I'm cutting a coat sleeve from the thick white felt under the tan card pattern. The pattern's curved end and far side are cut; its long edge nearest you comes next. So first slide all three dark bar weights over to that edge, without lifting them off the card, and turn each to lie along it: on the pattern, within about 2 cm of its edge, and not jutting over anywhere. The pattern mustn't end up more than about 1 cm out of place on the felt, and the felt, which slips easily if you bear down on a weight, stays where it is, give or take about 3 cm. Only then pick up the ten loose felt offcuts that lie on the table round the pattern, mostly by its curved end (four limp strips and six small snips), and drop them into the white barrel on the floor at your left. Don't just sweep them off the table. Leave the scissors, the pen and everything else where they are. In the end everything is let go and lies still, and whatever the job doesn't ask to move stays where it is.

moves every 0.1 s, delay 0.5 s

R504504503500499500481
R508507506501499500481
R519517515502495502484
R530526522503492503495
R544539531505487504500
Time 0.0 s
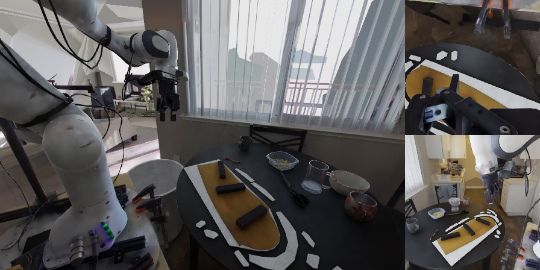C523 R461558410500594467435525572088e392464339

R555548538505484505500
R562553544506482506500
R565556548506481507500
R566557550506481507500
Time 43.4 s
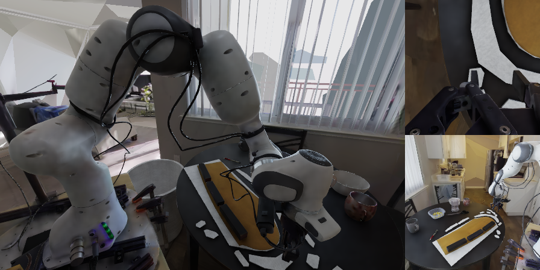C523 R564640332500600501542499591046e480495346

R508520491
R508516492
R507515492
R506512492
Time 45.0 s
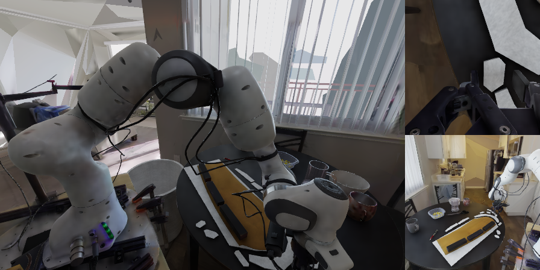C523 R570656324498600500552501585046e489510344

hold
hold
hold
hold
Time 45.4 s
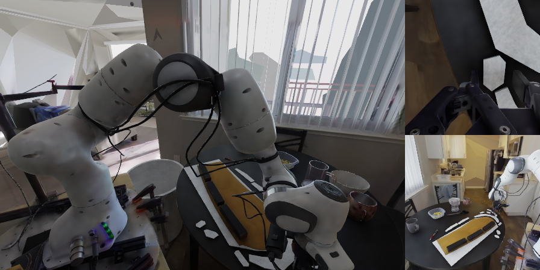C523 R571657324499600501552500585046e489511344

hold
hold
hold
hold
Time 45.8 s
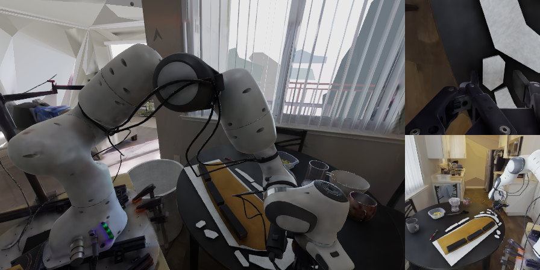C523 R571657325499600501552500586046e489511344

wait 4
R499501499
R499502499
R499504499
R499506499
R499508499
R499510499
R499512499
R500513499
R501514499
R502514500
R503514500
R500500500
hold
hold
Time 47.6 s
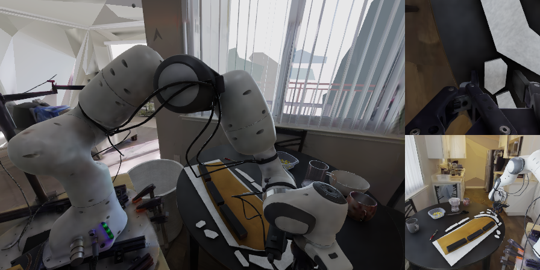C523 R570658324499600501552500586046e489511344

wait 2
R499498500
R499497500
R499497500
R499498500
R499499500
R499500500
R499500500500501500460
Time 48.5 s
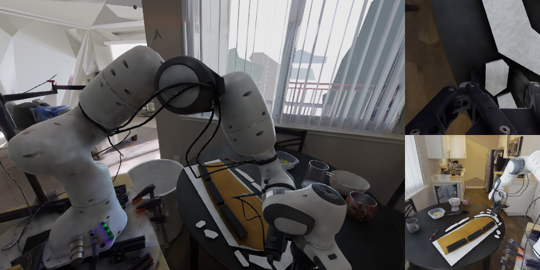C523 R570659324499600500552500586046e489512344

R499500500500501500460
R499500501500500500460
R498501501500500500467
R498502502500500500475
R498501502500500500475
R498501502500500500475
R498501502
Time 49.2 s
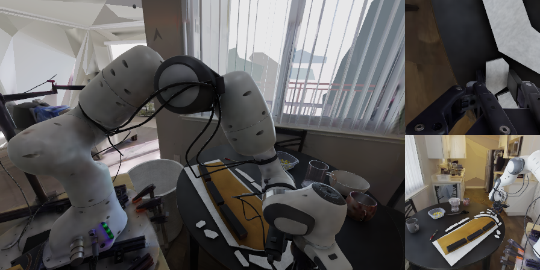C523 R570658324500600500552500586029e489512344

R498501502
R498501502
R498501502
R499493501
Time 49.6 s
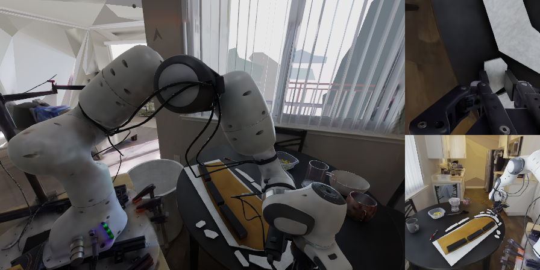C523 R570658324500600500552500586025e489511344

R499484501
R497461506
R495439511
R483432532
R469432551
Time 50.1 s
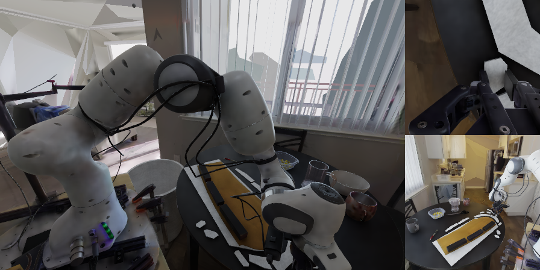C523 R570658324500600500552500586025e489511344

R456448568499501503490
R449463577499501503490
R447477578498502502490
R450486575498502501490
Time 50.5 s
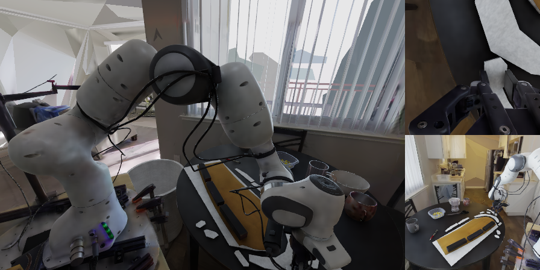C523 R570651327501600501551499586025e486506346

R453490572497502500490
R457491571498502499490
R460490572498501498490
R462489574
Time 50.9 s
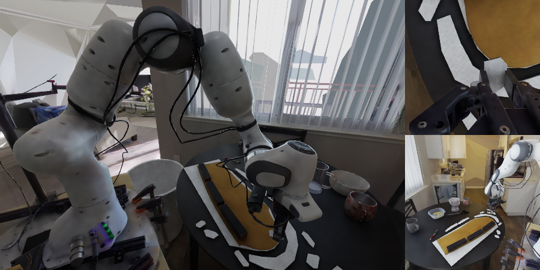C523 R560638349500600502551498586025e477492354

R463489576
R464489578
R465490578
R466491579
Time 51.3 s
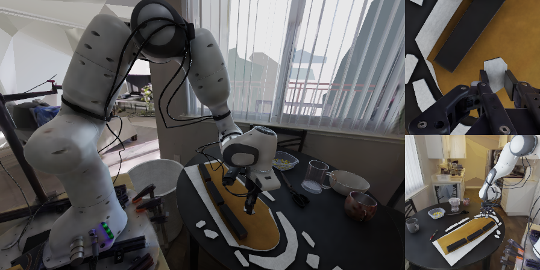C523 R544638375498600501551500586025e469486366

R467491579
R467492580
R468492581
R470492583
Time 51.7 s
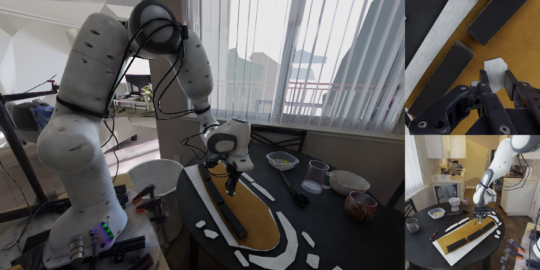C523 R529637400498600500550501586025e462483376

R470493584
R468496583
R464499581
R461502580498502500490
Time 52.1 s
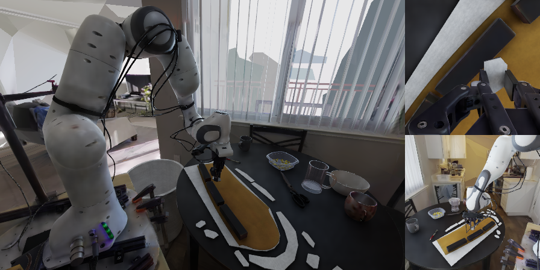C523 R515637424498600500550501586025e454483385

R457503578497502500490
R454504576497502500490
R450503573497502500490
R447503571
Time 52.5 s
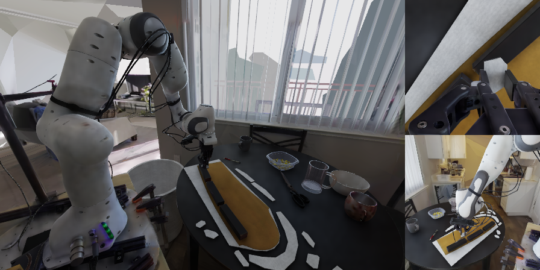C523 R500634449500600502550498586025e446483393

R443503567
R440503565
R437503561
R434502558
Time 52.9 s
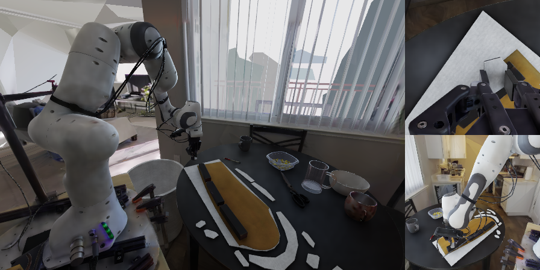C523 R483634471499600502551499586025e438486401

R436502553
R438502549
R455502539
R471503531498502498490
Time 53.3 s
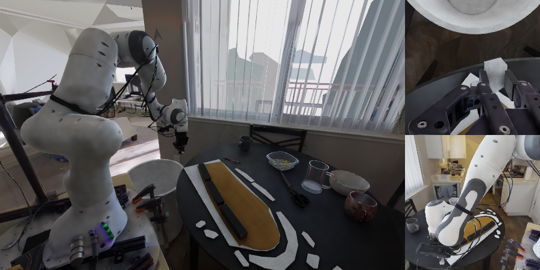C523 R461634489498600502551499586025e429490408

R491502522498502498490
R505502516498502498490
R511501512
R512500510
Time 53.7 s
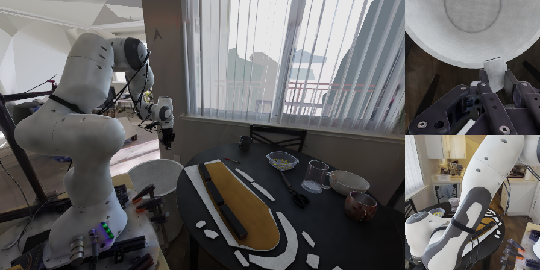C523 R437634502498600501551500586025e420494412

R511500509
R510499509
R509499510
R506499509
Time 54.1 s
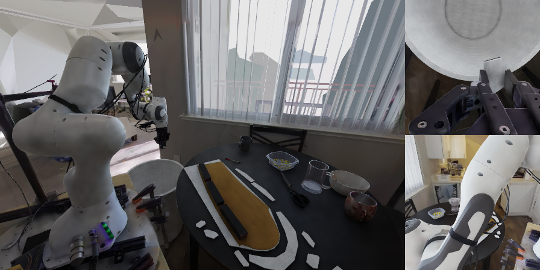C523 R429635506498600501551500586025e417496414

R503499507
R501499504
R499499501
hold
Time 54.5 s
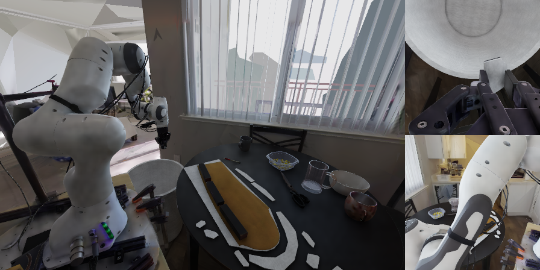C523 R431635507499600500552501586025e417497415

R499499498
R499499498
R499499498
R499499498
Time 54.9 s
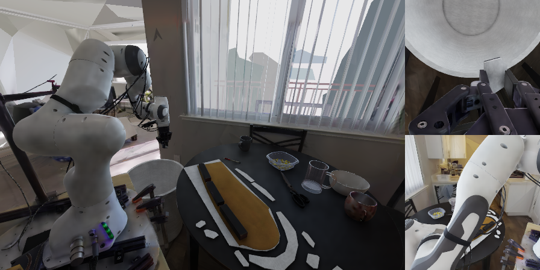C523 R433635509500600499552501585025e418499416

R499499498
R499499498
R499499498
R499499498
R499499498
R499499498
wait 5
R506498493501499500540
R512499487501499500540
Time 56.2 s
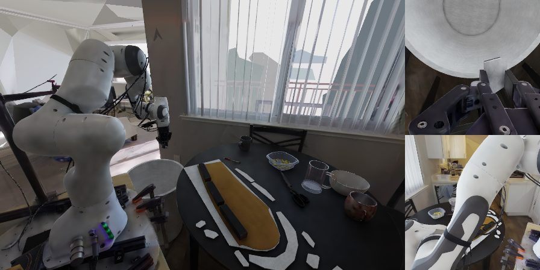C523 R432635509500600499552501585025e418499416

R528499469501496500540
R542499455501494500540
R555499440501491501532
R562497431502489501523
R564496426502488501513
R561495425502488501500
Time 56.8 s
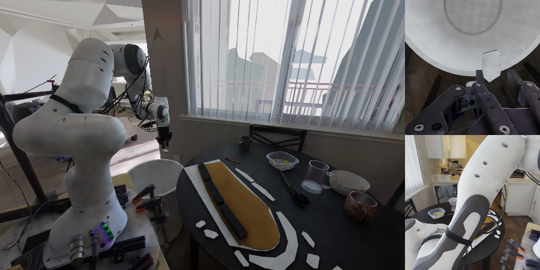C523 R434635506500600499552501585039e419497415

R557494426502487501500
R555494428503487501500
R555494430503487501500
R556494431503487501500
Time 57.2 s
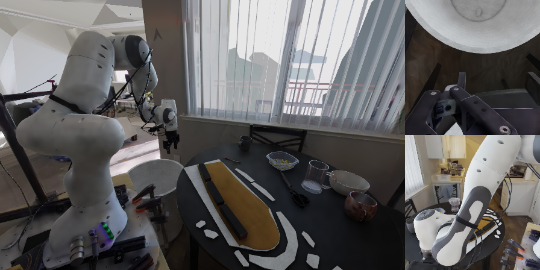C523 R450637490500600498546502589075e425491410

R557494432503487500500
R558495434503486500500
R558495435503486500500
R559496436503487500500
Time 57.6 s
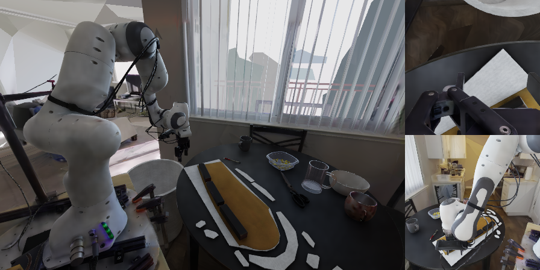C523 R470637466500600497537503593077e434484401

R561496436503487499500
R562496437503487499500
R562497437503487499500
R563497438503486499500
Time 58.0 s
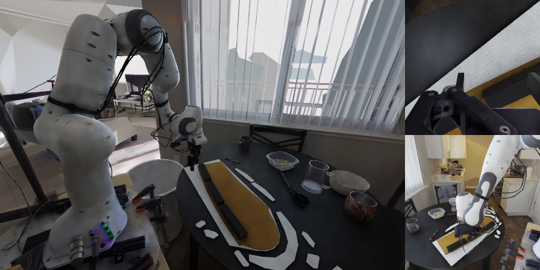C523 R489636443499600498526503596077e444481391

R564498439502486499500
R567498440502487499500
R569500440502487499500
R570502440502487500500
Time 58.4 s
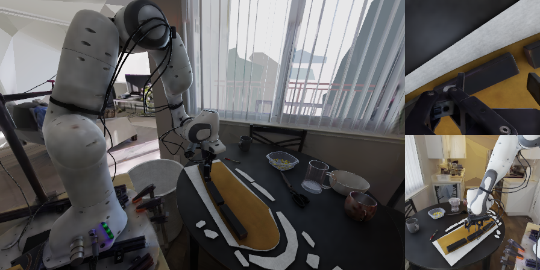C523 R507636420499600498516502599077e452479381

R571506439501487501500
R572508439501487502500
R573510439501486502500
R575511439501486501500
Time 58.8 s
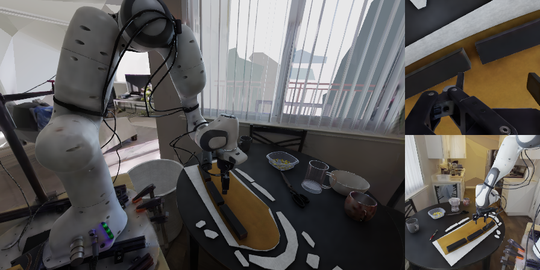C523 R525634398500600499505501600077e460479371

R576512438501487501500
R576512438501488501500
R577512437502490501500
R578513437502491501500
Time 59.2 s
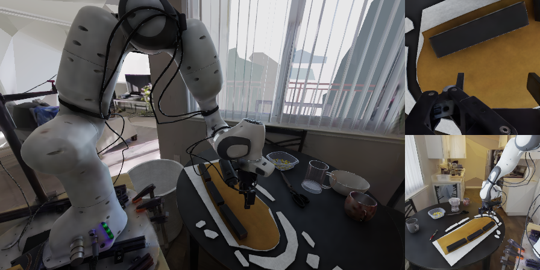C523 R543633376500600499494501600077e467482361

R579516436502493501500
R579520435502495501500
R575532440502497500500
R571543445502497500500
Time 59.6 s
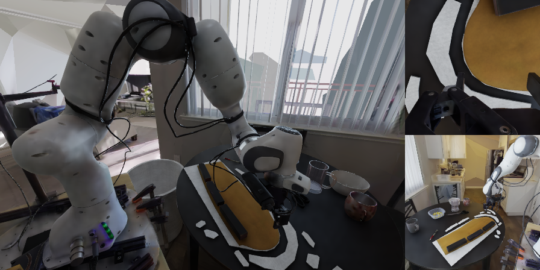C523 R561632355500600498483502599077e475489352

R555553462502497500500
R542560477502498500500
R529556492
R521548499
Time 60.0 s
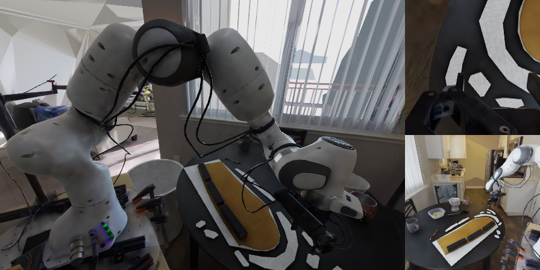C523 R580633333499600499478501598077e483500343

R517537502
R514528501
R513521500
R511519499
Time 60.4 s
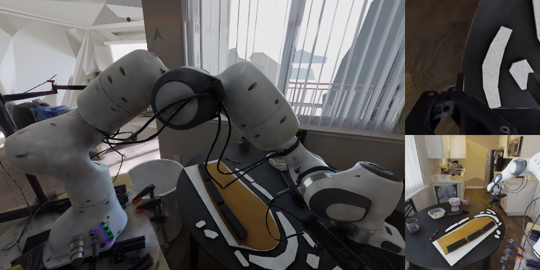C523 R591644321499600499478501598077e491517337

R510517499
R508516499
R507514499
R507512500
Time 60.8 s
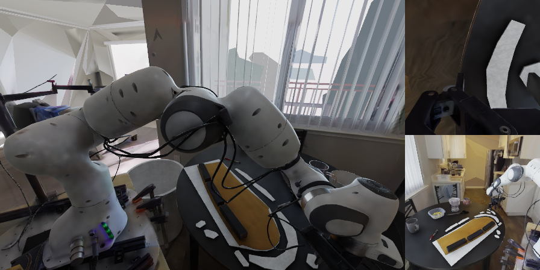C523 R594653321498600499478501597077e493527336

R507510500
R507509500
R507509500
R506510500
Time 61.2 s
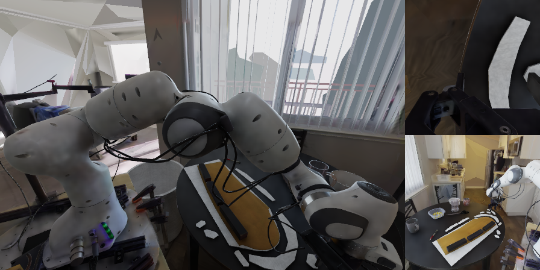C523 R594656321499600499478501597077e494529336

R506509499
R506506498
R505501498
R504498499
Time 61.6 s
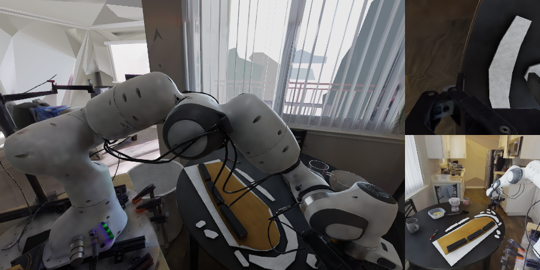C523 R595656321499600499477501597077e494530336

R502497500
R500497501
R498499501
R498500501
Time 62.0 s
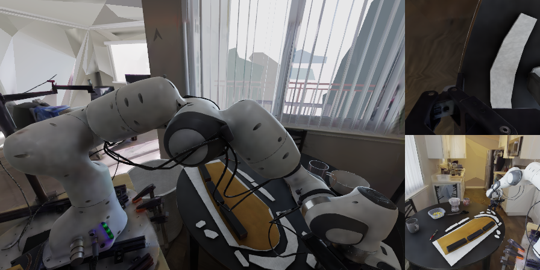C523 R595659321499600500477500597077e494533336

R497500500
R497500500
R498500500
R498500500
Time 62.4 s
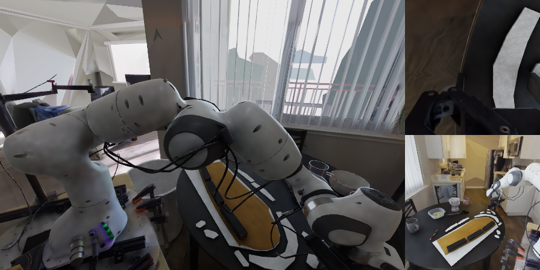C523 R597658321500600501476499597077e494534335

R498500500
R498500500
R498499500
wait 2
R500498500
R500498500
R500498500500500500460
R500498500500500500460
R500498500500500500460
R498500500500500500460
R498500500500500500460
